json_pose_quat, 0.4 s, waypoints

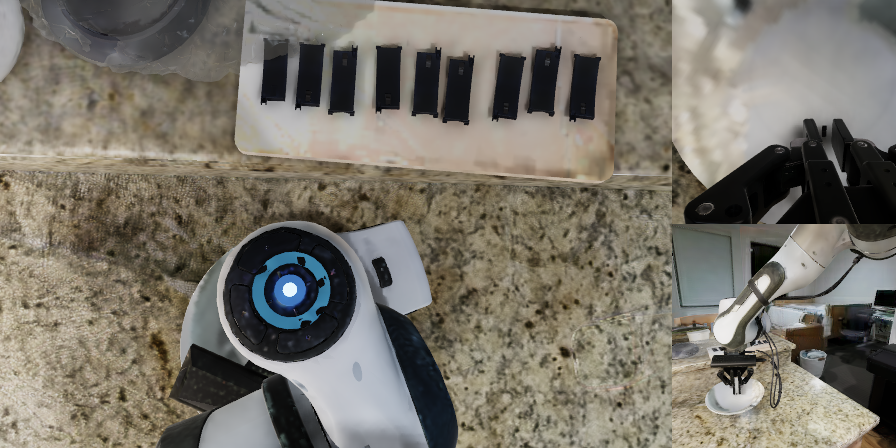R 567 250 25, -1 0 -100, 40 92 -1, 16. Camera 554 222 803, 12 1 -99, 3 -100 -1
{"arm": {"position": [0.567, 0.250, 0.025], "rotation": [0.003, -0.204, -0.979, 0.002], "gripper": 0.016}}

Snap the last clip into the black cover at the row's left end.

{"arm": {"position": [0.570, 0.250, 0.026], "rotation": [0.002, -0.204, -0.979, 0.002]}}
